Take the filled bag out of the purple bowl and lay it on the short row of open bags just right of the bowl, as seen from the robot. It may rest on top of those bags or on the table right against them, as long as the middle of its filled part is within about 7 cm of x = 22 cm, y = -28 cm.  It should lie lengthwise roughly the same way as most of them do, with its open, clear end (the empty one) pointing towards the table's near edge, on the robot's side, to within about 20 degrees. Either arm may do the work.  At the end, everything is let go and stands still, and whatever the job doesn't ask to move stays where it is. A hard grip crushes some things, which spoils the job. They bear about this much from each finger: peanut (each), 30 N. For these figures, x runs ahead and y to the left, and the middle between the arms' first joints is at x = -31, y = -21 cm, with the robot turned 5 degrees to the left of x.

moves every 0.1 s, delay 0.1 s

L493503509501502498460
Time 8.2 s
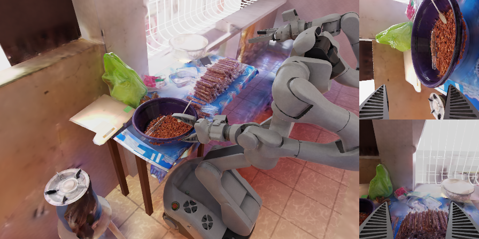C542 R597623555421534551554500584119e708646486 L497682442423537551531593479118e640642363

L487505517502504495460
L480505525502506494460e447546481
L476504529502507493478e436548482
L474505531502507493486
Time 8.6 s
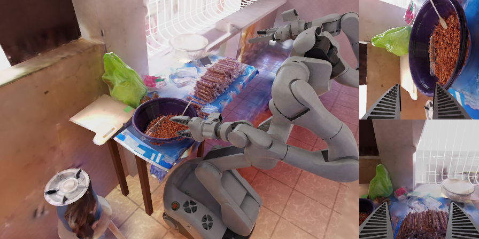C542 R597623555421534551554500584119e708646486 L493685449429543556538590479061e628654361

L473503531502507493500
L474504530501507492500
L473504530501507492500
L481500518501504496500
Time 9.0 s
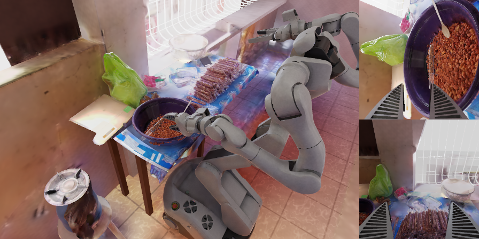C542 R597623555421534551554500584119e708646486 L484689461442550564547585476053e603670361

L481502517499503495500
L482509523498505491500e435507501
L478506528498506490500e426501498
L476508525496506489500
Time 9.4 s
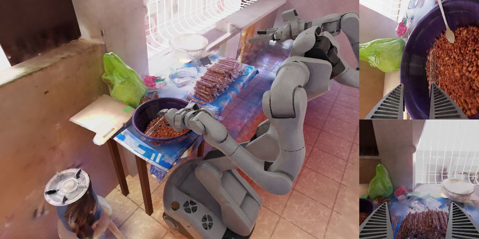C542 R597623555421534551554500584119e708646486 L477693471454558567556578471053e578674365

L476508527495506488500
L480503520496505492500e438485503
L481504517494504491500e428465490
L482511520491505487500
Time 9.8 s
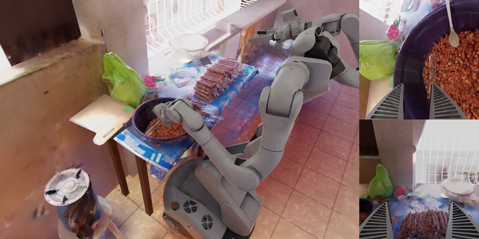C542 R597623555421534551554500584119e708646486 L473697482471569567565565461053e550668367

L475510515489503487500
L473506512489502488500
L476504510488501487500e433434519
L477501507488500488500e442435525
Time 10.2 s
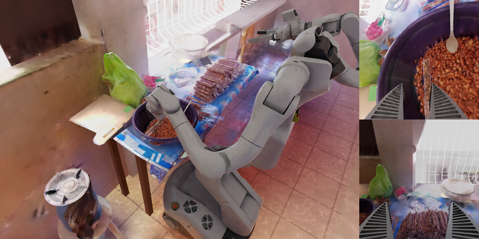C542 R597623555421534551554500584119e708646486 L471706490493583556574541447053e523649371

L474492501493498495500
L479491504494498495500
L494503506492500491500
L488496506494499493500
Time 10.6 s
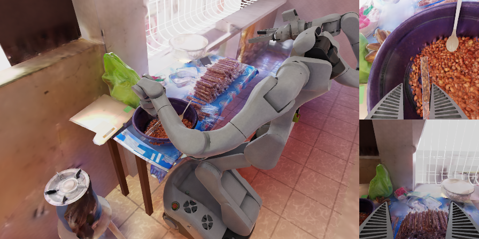C542 R597623555421534551554500584119e708646486 L467707491502589546578527444053e510634379

L487492505495498494500
L493497504494498493500e484466525
L492495505495498494500
L490493506496498496500
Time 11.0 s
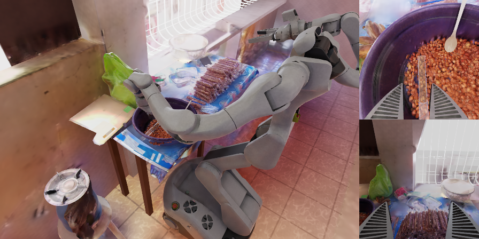C542 R597623555421534551554500584119e708646486 L466709491512592538581513443053e502622389

L496495505498500497500
L498496504497500496500
L500500503495499494500e494475526
L496496505496498496500
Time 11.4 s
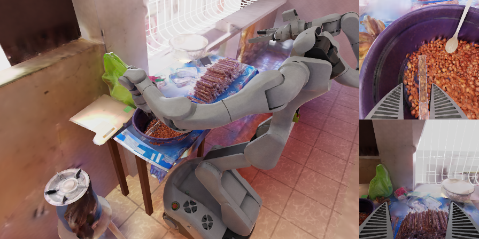C542 R597623555421534551554500584119e708646486 L466710492518593532582503443053e500615397

L494492506
L499496503
hold
hold
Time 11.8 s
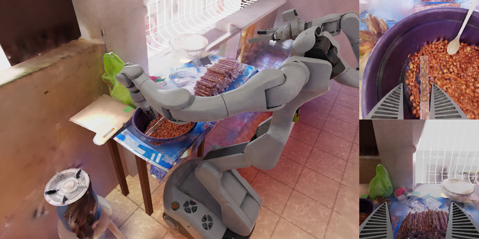C542 R597623555421534551554500584119e708646486 L464709493519593530583501444053e499610402

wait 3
L507509500500500500483
L513517500500501500483
L514522501500500499492
L510520502
L508517502e499495503
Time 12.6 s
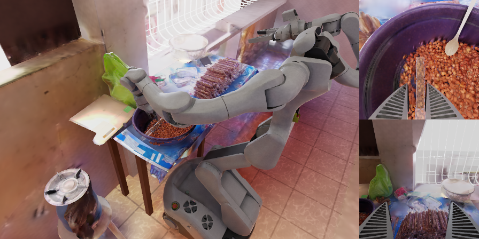C542 R597623555421534551554500584119e708646486 L469715493520593530583500444034e499612401

L507514503e499492504
L498504504
L499503504
L501505502
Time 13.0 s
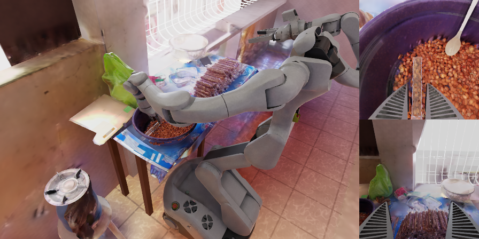C542 R597623555421534551554500584119e708646486 L471719494520593530583500445034e499611402

L502506502e499494504
L502506502e499492504
L496500504
L497501504
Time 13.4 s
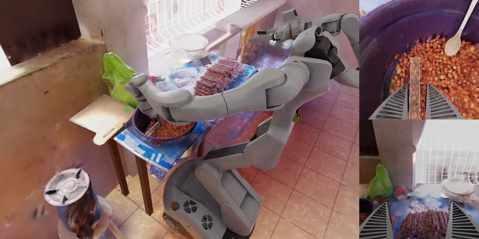C542 R597623555421534551554500584119e708646486 L472722495520593530583500444034e499611404

L500504503
L500503502
L500502501
hold
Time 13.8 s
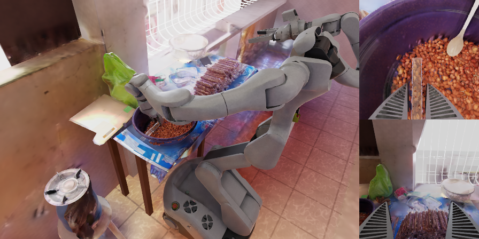C542 R597623555421534551554500584119e708646486 L472722495520593530583500444034e499611404

hold
L500501500500501501495
L500501500500501501495
L500501500500500500490
L498501500500500500490
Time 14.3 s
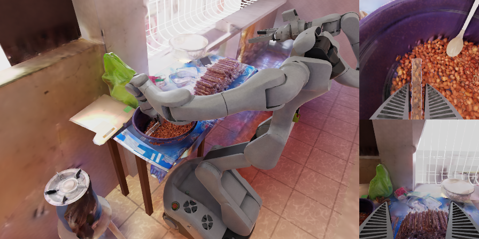C542 R597623555421534551554500584119e708646486 L472723495520593530583500444028e499611404

L499500500500500500490
L500499500500500500490
L500500500500500500492
hold
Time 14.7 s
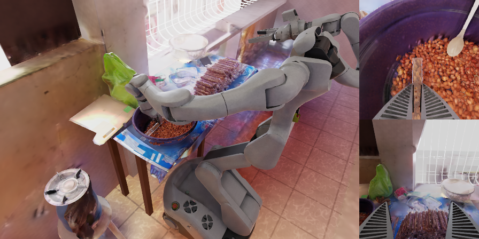C542 R597623555421534551554500584119e708646486 L472723496520593530583500444013e499611404

hold
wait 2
L500489500
L501478501
L503461504500495499500
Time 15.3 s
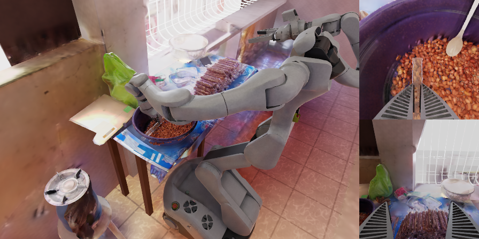C542 R597623555421534551554500584119e708646486 L472721495520593530583500444011e499610404

L506452506499489497500
L509451509499485496500
L512455512498483496500
L515461515498482495500e500478503
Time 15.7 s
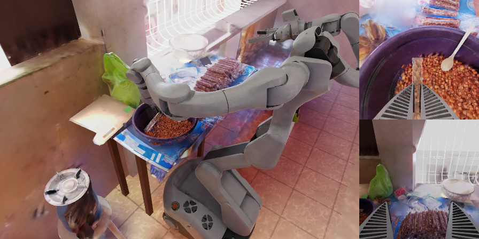C542 R597623555421534551554500584119e708646486 L475704498519593532591495458011e498603401

L519464517498482495500e500480507
L519469518498486497500
L521473519499490498500
L515486511499495498500
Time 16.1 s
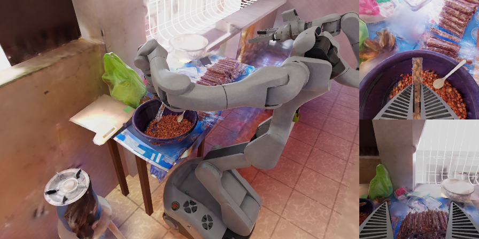C542 R597623555421534551554500584119e708646486 L481690505517592534597489480011e498597403

L507497503
L502501500
L502500500
L503500500
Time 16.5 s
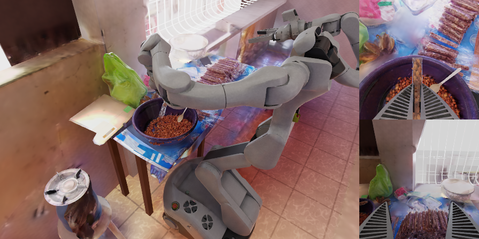C542 R597623555421534551554500584119e708646486 L484688507517593534598488483011e498596405

L503500500
hold
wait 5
L508499509
L517497518500498500500
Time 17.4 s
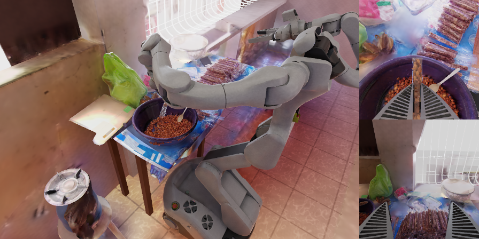C542 R597623555421534551554500584119e708646486 L485688507517593534598488483011e499596405

L524496525500493500500
L527499526500489499500
L524500521499490499500
L518496523500486500500
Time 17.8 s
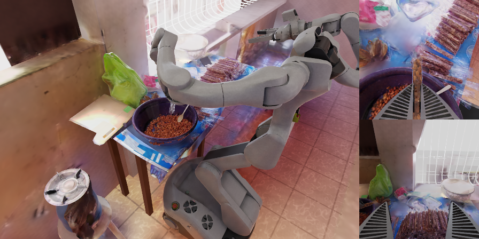C542 R597623555421534551554500584119e708646486 L495688516516592535599486492011e499597411

L519493528500482500500
L514496520500486500500
L518499522499483499500e504492515
L522501525499480499500e504488515
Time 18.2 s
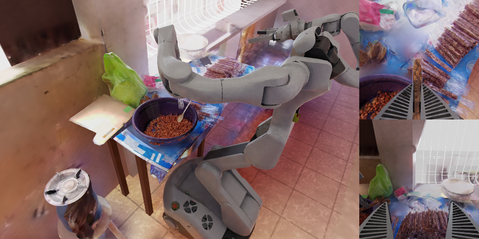C542 R597623555421534551554500584119e708646486 L503687524511592537598484510011e500593417

L518499528500476500500
L518499527500475500500
L517504522500477499500
L517505520501480499500e505491513
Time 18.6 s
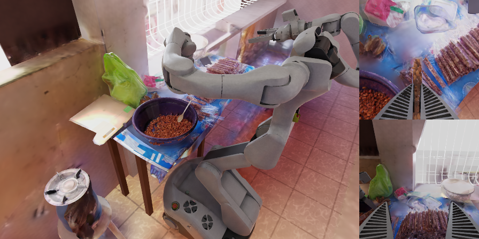C542 R597623555421534551554500584119e708646486 L511688533500592538590483541011e502591422

L516509517500480499500e506490515
L512504518501480500500
L512509515501480499500
L513515511500480498500e510492521
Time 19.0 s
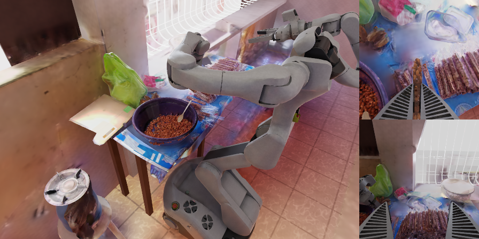C542 R597623555421534551554500584119e708646486 L516691538492593537577482561011e504590427

L510515511500480498500
L507511513501481499500
L507521510501482499500
L507529509501484500500e514508526
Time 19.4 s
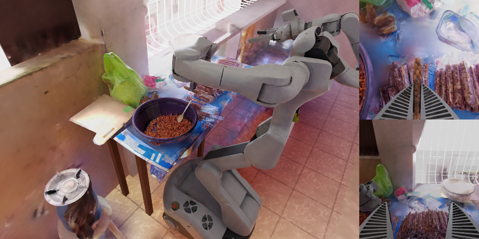C542 R597623555421534551554500584119e708646486 L520699542485593533557480580011e508589436

L506521505500490499500e511504518
L503518505501497500500
L499520504
L500522502
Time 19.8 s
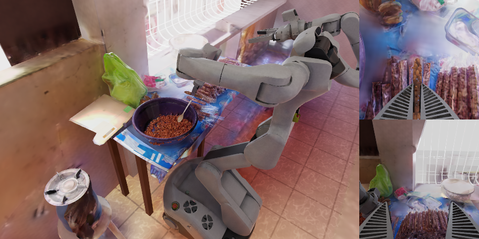C542 R597623555421534551554500584119e708646486 L522710543482593532548480586011e511592443

L500518503
L499514503e505502507
L498510502e505499506
L498505503
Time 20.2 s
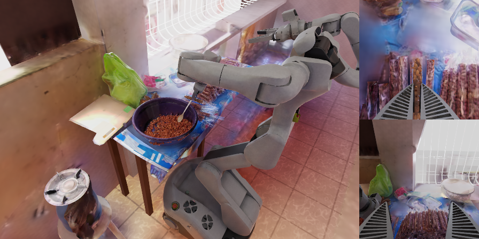C542 R597623555421534551554500584119e708646486 L523716543482593532548480585011e512594445

L498505503
L498506502
L498506502
L498505502
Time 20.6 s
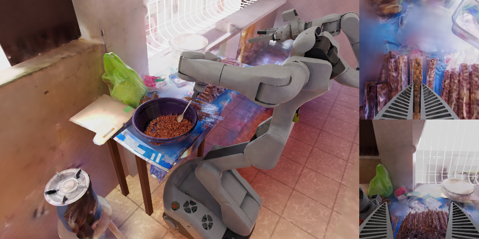C542 R597623555421534551554500584119e708646486 L523718543482593532548480586011e513595446

L498505502
L498505502
L498503502
L497501502
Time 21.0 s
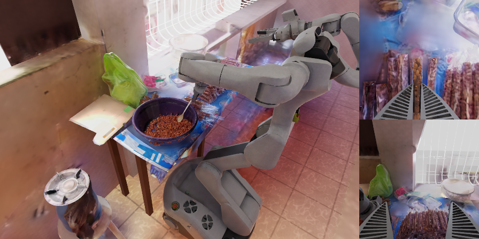C542 R597623555421534551554500584119e708646486 L523720543482593532548480586011e513596446

L497500502
L497500502
L498500502
L498500502
L498500501
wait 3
L500499500500500500516
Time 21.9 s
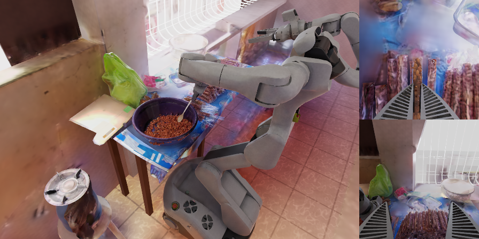C542 R597623555421534551554500584119e708646486 L522720544482593532548480586011e513596446

L500498500500500500516
L501492497500500500511
L503485495
L506471491
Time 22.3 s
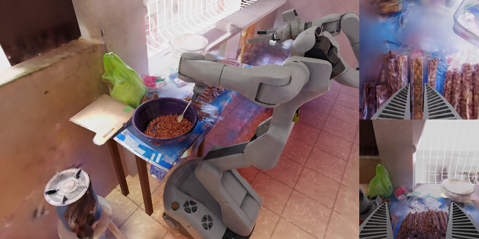C542 R597623555421534551554500584119e708646486 L522719543482593532548480585024e513595445

L508461487
L507460487
L506464487
L504478492
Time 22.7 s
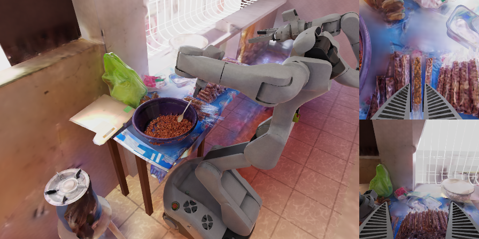C542 R597623555421534551554500584119e708646486 L525705539482593532548480585024e511588441

L502491497
L501498499
L502499499
L502499499
L502499499
hold
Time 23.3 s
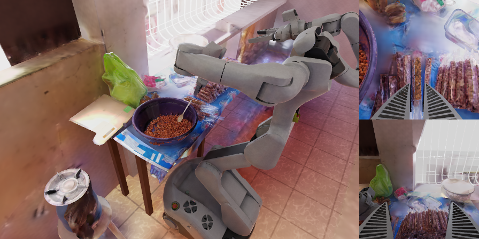C542 R597623555421534551554500584119e708646486 L526702538482593532548480586024e510585439

hold
hold
hold
hold
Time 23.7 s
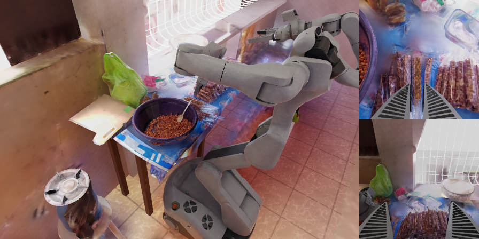C542 R597623555421534551554500584119e708646486 L526702537482593532548480586024e510585439

hold
hold
hold
hold
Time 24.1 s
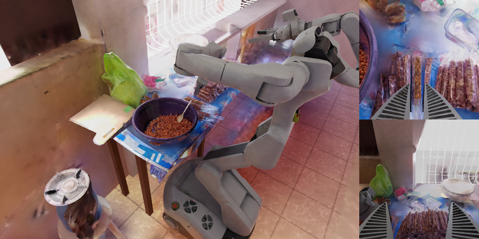C542 R597623555421534551554500584119e708646486 L526702537482593532548480586024e510585439

hold
hold
hold
hold
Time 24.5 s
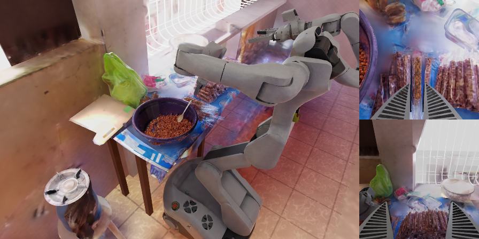C542 R597623555421534551554500584119e708646486 L526701537482593532548480586024e510585439

done
